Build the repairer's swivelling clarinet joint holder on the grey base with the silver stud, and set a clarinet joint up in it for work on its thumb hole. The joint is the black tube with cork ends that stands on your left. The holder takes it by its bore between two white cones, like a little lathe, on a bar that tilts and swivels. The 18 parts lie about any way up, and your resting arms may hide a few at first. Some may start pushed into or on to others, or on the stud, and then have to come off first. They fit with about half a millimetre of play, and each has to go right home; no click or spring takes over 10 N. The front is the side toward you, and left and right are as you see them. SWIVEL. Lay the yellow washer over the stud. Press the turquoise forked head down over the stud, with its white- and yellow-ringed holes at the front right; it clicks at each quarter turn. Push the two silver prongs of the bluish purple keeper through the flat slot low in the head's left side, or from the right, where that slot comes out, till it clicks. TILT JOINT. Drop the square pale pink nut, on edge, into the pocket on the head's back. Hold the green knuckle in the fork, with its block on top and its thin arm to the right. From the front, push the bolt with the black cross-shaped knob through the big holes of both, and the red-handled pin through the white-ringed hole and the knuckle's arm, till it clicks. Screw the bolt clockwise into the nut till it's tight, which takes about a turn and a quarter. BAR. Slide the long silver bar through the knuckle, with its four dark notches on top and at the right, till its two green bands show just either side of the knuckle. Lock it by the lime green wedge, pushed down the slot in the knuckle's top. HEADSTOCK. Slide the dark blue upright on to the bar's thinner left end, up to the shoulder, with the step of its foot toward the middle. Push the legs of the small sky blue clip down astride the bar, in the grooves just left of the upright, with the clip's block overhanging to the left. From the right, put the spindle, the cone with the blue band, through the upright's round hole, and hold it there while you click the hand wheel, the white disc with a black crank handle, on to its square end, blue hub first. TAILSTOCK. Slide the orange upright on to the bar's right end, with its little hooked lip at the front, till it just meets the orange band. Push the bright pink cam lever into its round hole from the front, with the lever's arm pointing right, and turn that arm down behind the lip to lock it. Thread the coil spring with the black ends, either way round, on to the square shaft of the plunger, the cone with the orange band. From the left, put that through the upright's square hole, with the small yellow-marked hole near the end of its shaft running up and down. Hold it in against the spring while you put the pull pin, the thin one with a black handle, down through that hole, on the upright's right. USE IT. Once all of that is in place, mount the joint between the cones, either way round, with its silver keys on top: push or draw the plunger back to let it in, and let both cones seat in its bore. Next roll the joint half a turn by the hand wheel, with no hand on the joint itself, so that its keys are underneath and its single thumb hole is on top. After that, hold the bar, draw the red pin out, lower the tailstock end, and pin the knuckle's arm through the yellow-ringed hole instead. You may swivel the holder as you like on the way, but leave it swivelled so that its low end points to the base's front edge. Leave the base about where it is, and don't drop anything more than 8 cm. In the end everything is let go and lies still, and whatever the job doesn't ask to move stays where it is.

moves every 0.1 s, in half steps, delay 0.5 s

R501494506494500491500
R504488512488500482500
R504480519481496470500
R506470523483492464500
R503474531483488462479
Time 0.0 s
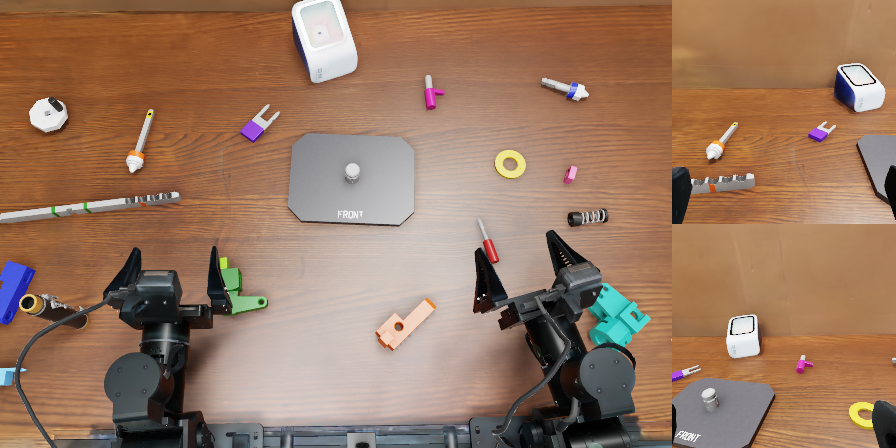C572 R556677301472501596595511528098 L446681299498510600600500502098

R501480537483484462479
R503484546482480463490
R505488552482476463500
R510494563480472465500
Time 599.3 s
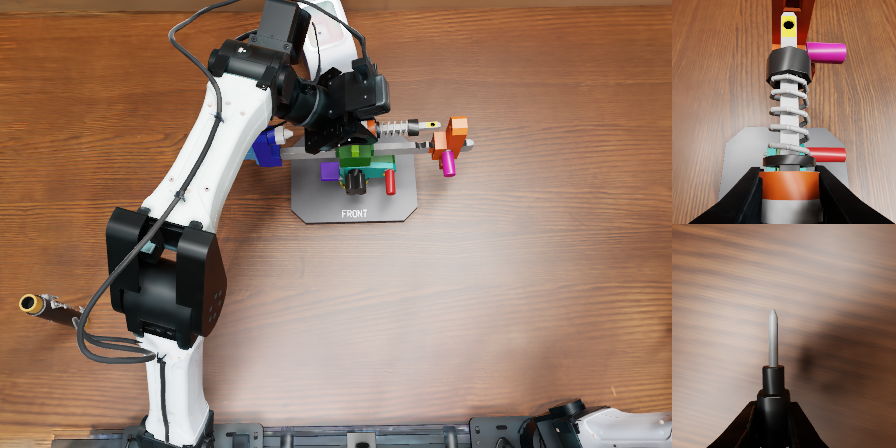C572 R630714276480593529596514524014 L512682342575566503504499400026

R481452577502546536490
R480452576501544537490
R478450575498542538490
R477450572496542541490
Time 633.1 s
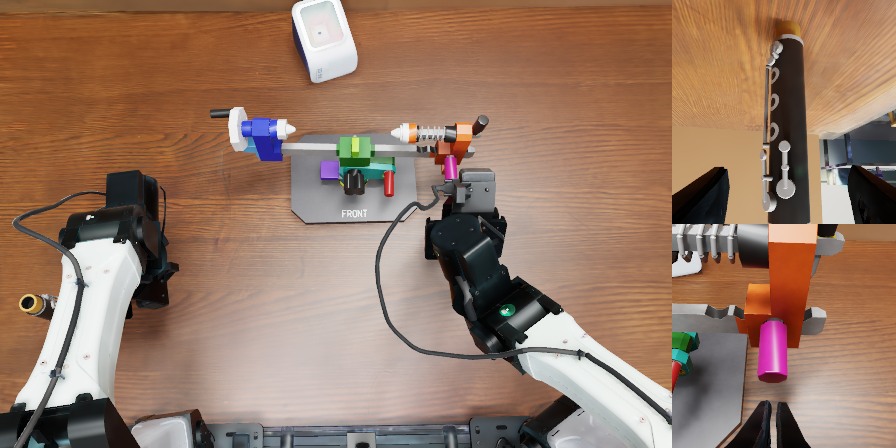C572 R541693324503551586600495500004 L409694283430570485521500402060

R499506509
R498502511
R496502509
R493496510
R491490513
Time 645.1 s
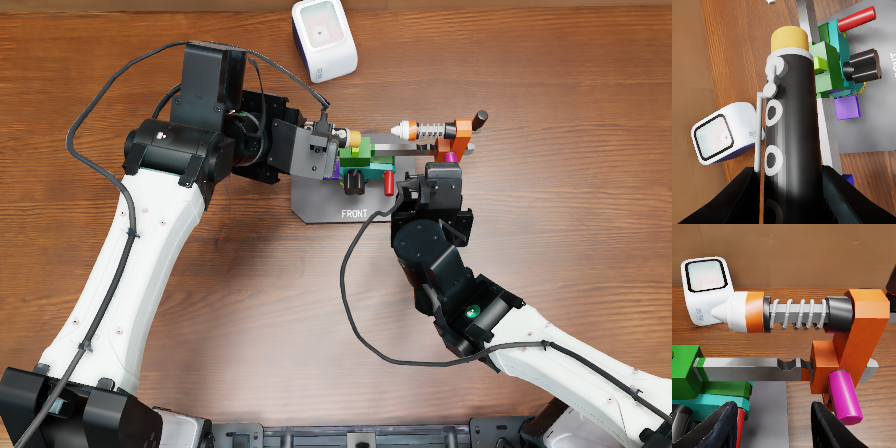C572 R529684327500535594600497501037 L488670336548575547485559421031

L530492516504508491490
L528496509501506491490
L527502506501506491490
L527504504501506491490
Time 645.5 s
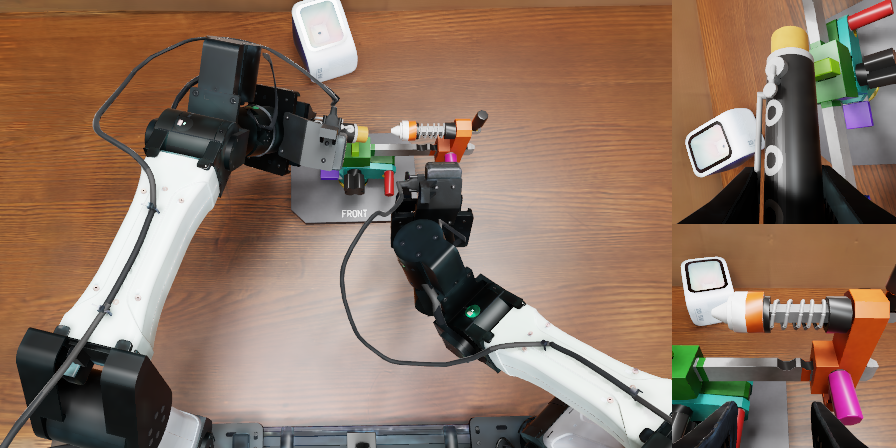C572 R529684327500535594600497501037 L490674340548574546485559421031

L526514498498506492490
L523514494497506493490
L524508497497506493490
L524502497497506493490
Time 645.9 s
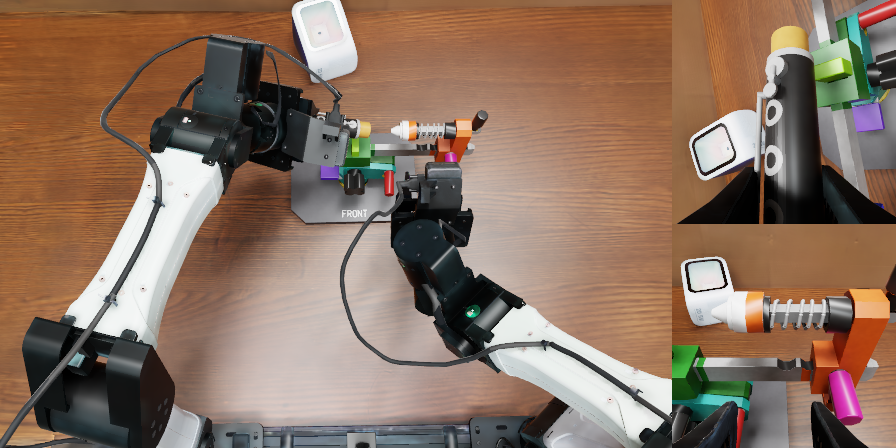C572 R529684327500535594600497501037 L491675343549573548485561422031

L523500499498506492490
L523500499498506492490
L523500499497506493490
L519502496497506493490
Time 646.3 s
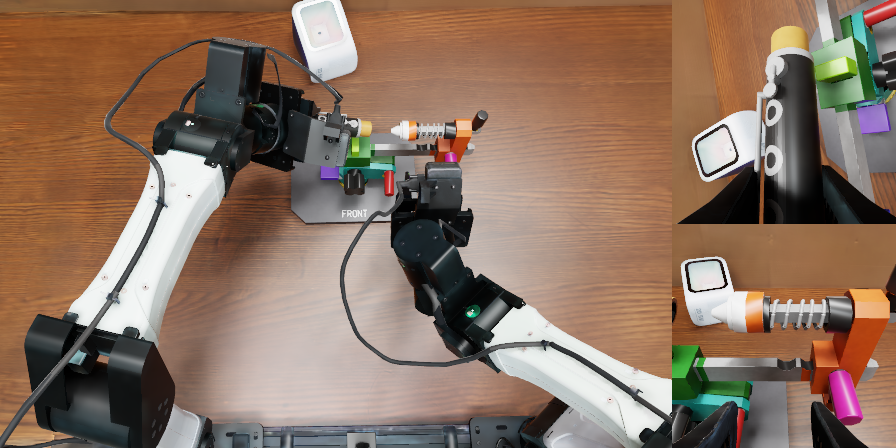C572 R529684327500535594600497501037 L491677343549572548485562423031

L514500497499504494490
L507494500
L503496499
hold
hold
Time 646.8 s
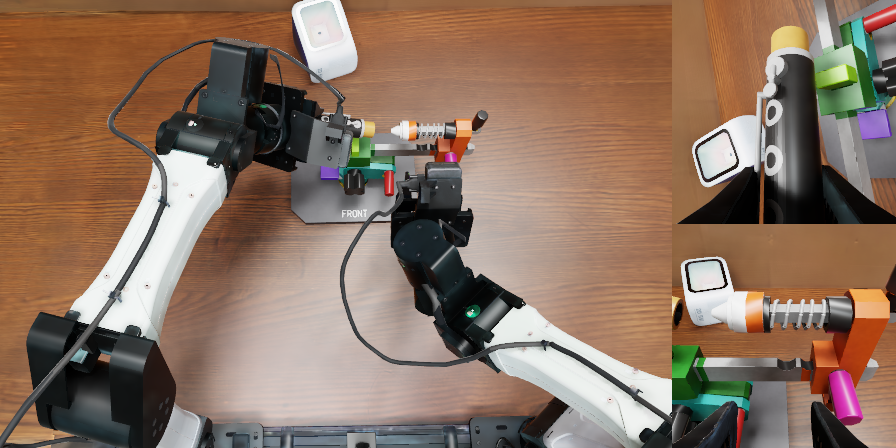C572 R529684327500535594600497501037 L493677343551572547484562423031

hold
L506492502500500507490
L513486502500502514490
L517484507501502513490
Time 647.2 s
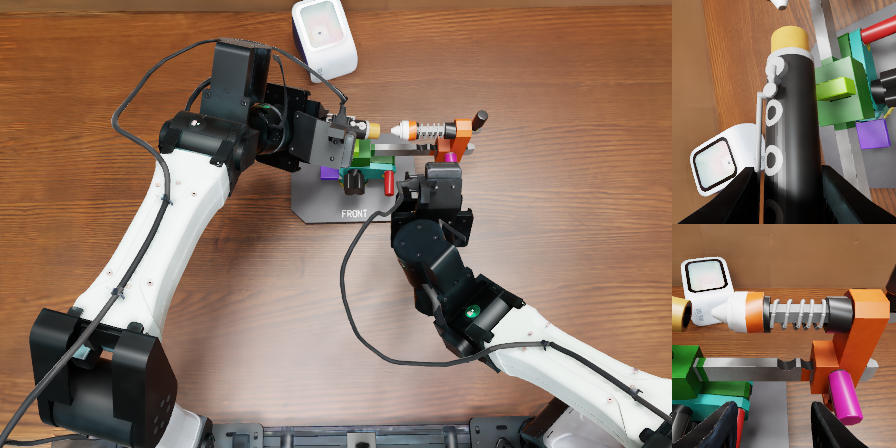C572 R529684327500535594600497501037 L494677343553571546485562423031

L513478516506500509490
L506480516507498507490
L505484513505498506490
L507486512505496503490
L507486512505496503490
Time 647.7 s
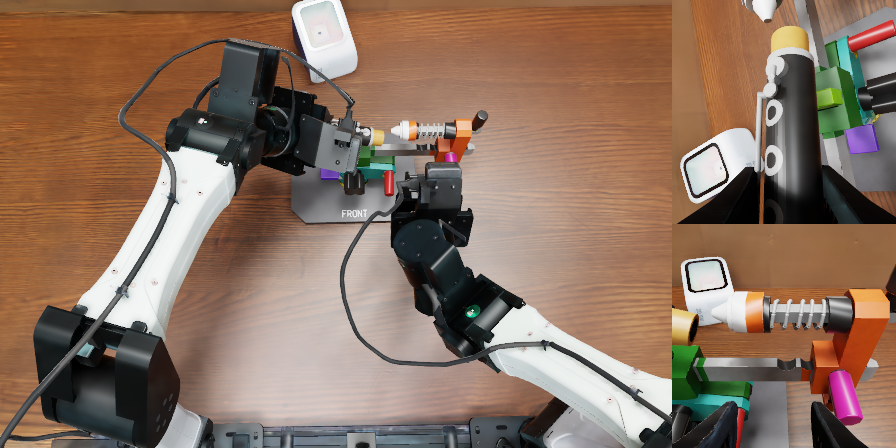C572 R529684327500535594600497501037 L496678341552574543482559421031

L507484512
L509484511
L512484511
L512484511
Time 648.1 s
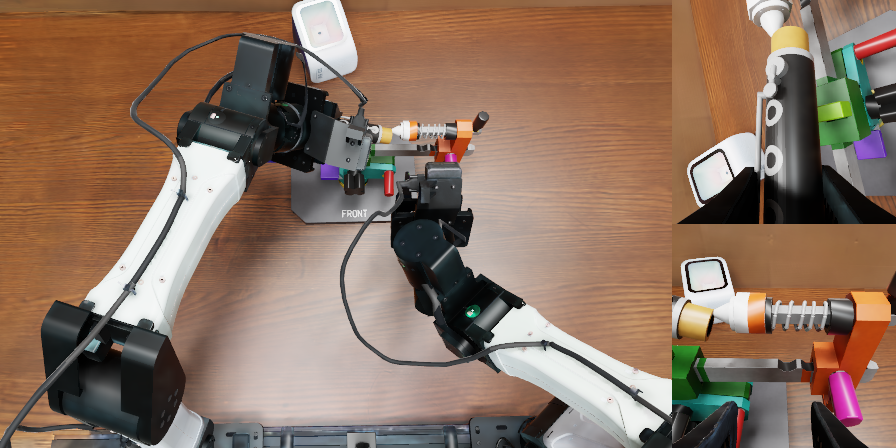C572 R529684327500535594600497501037 L499677342551574544480559422031

L512484511
L509482511
L508482513
L507482512
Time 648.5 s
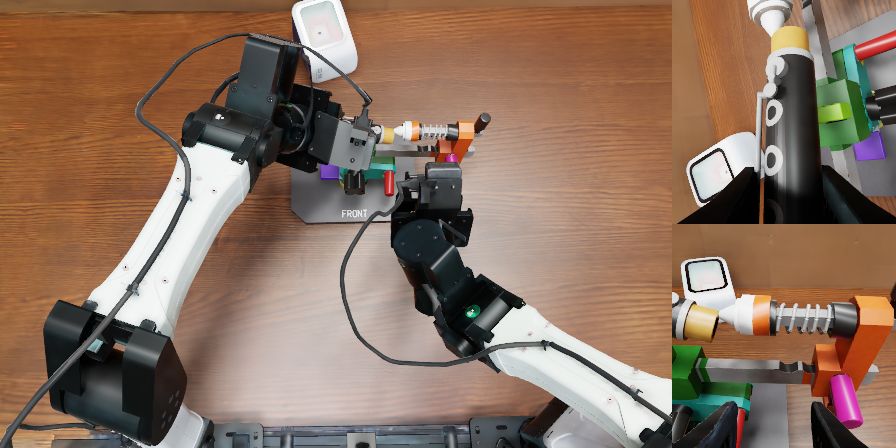C572 R529684327500535594600497501037 L499677342550575544480559422031

L507484512
L508484510
L507486507
L505490503
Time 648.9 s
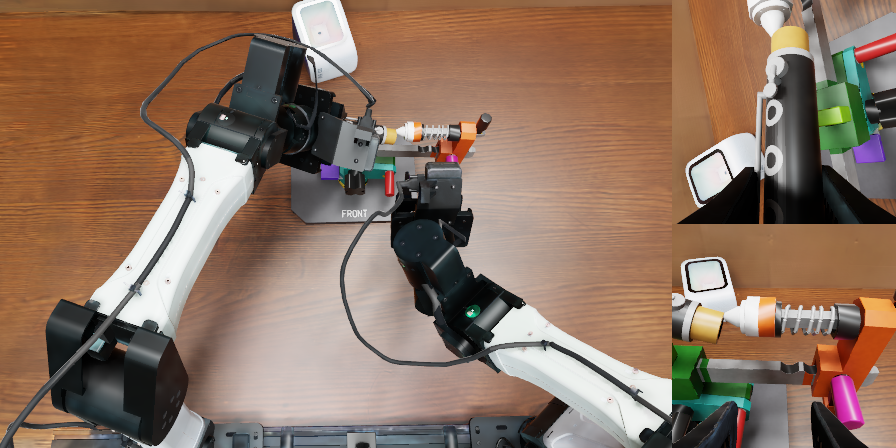C572 R529684327500535594600497501037 L500677342549575544480559422031

L503492502
L503494499
hold
L496502499
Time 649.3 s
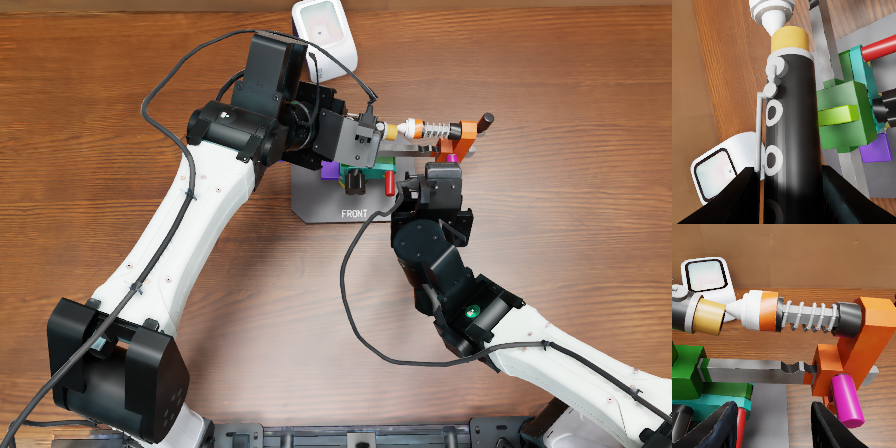C572 R529684327500535594600497501037 L500676343548575546481560422031

L496502499
L496502499
L496502499
hold
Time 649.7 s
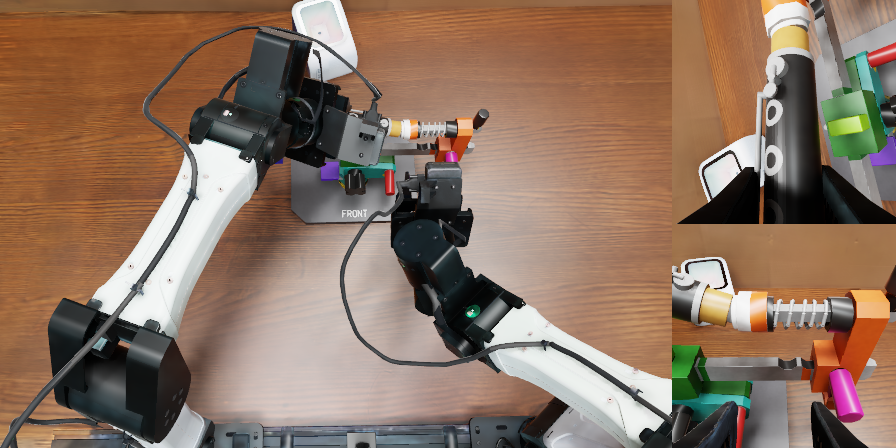C572 R529684327500535594600497501037 L502675343549574546480561423031

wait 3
R515500506
R532500510499502502500
R548500511499498502500
R561504510
R543508505497494501500
R531514504496492499500
R526514508497492501500
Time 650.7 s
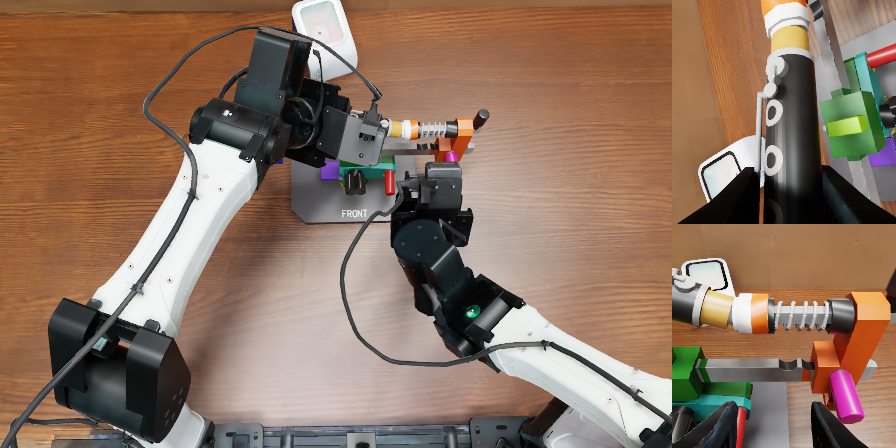C572 R529684327500535594600497501037 L502675343549574546480561423031

R530514509497494501500
R524514507497492498500
R514514500497492498500
R508514503497494498500
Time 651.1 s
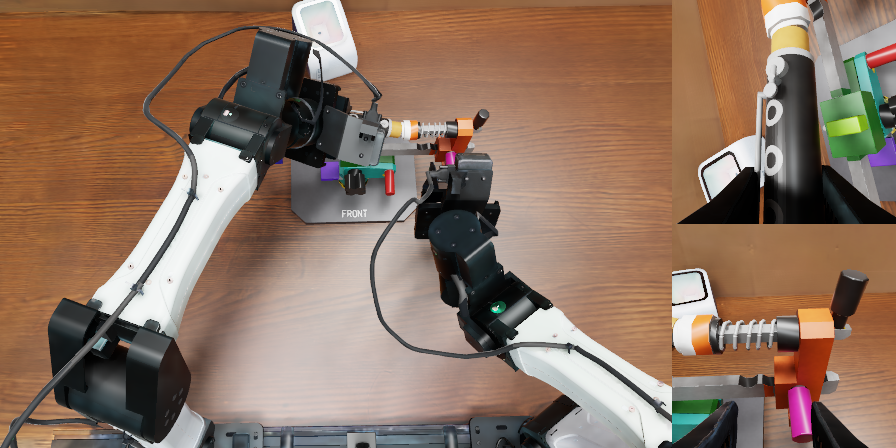C572 R537682330501533594600499499037 L502675343549574546480561423031

R505514506497494498500
R509516511
R510520514
R507524515494496498500
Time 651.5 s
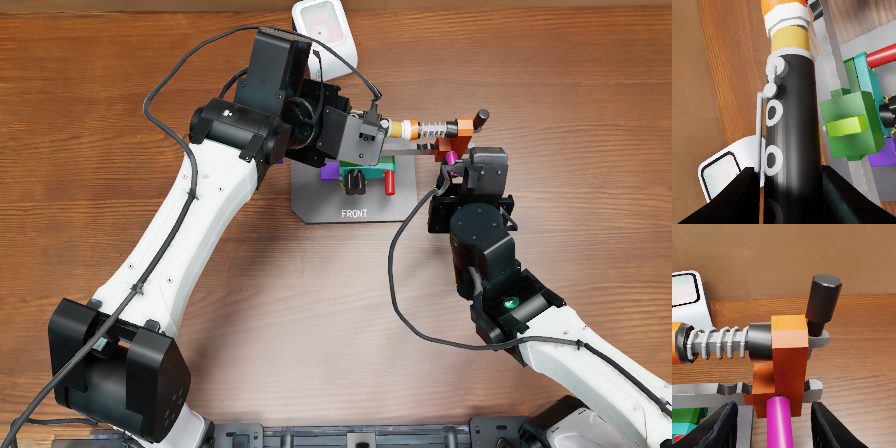C572 R541683332500533594600500500037 L502675343549574546480561423031

R503520509494498498500
R501516506
R501510506
R501508506
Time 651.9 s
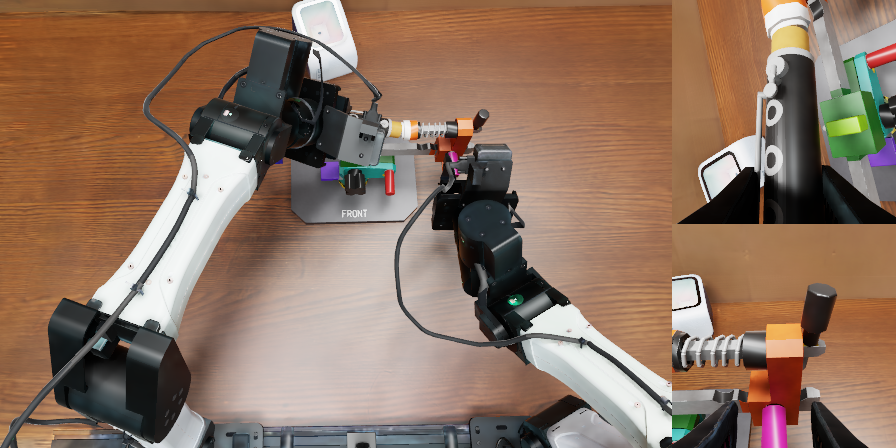C572 R542682333499532595600500501037 L502675343549574546480561423031

R501508506
R501508506
R501504503
hold
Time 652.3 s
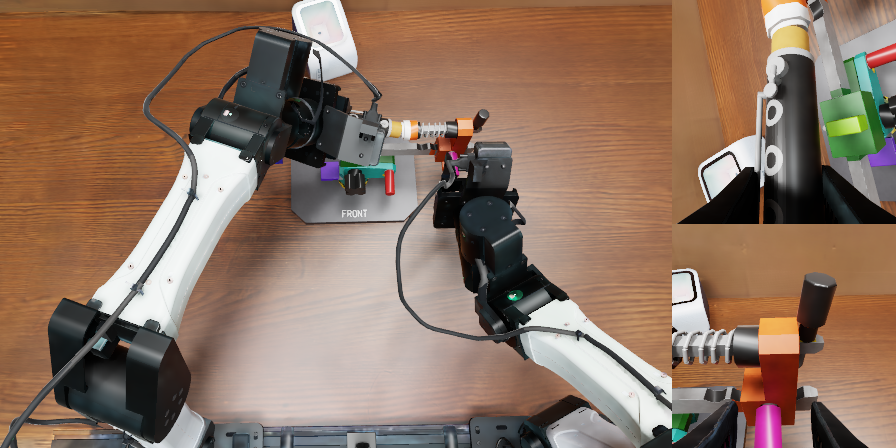C572 R543684334499533594600500502037 L502675343549574546480561423031

hold
hold
hold
R501504513503498499500
R504510522
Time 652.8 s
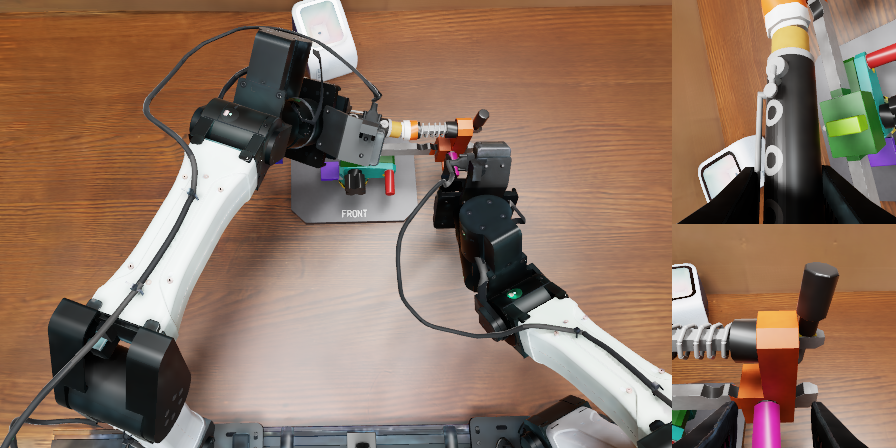C572 R543685334498535594600500502037 L502675343549574546480561423031

R502514518
R499512516
R496502517
R498500518
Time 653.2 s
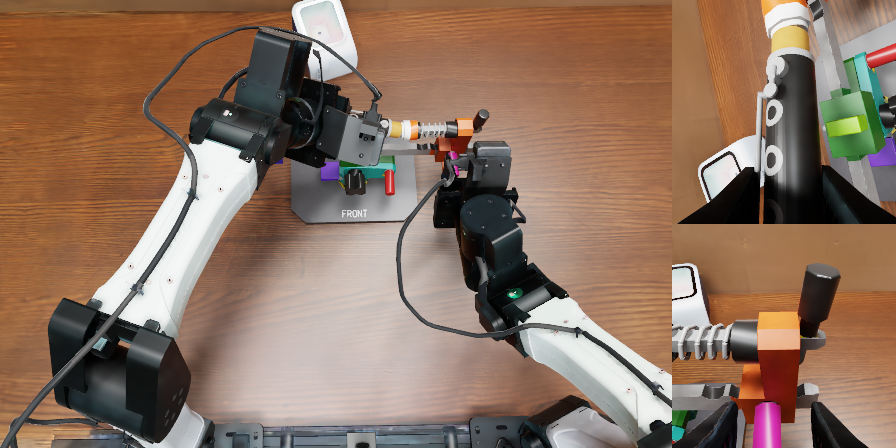C572 R543685335498534594600500502037 L502675343549574546480561423031

R498502518
R498504518
R497504515
R497504512
